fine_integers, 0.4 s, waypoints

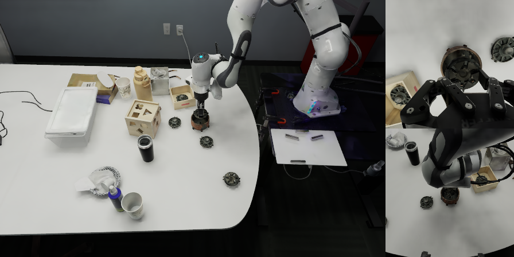R 530 6 106, -2 0 -100, 0 100 0, 58. Camera 533 977 1140, 3 -64 -77, -100 -4 0
53026,585,10641,-44,-31189,47,5849

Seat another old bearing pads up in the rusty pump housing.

53352,633,10402,113,-31349,9,1828
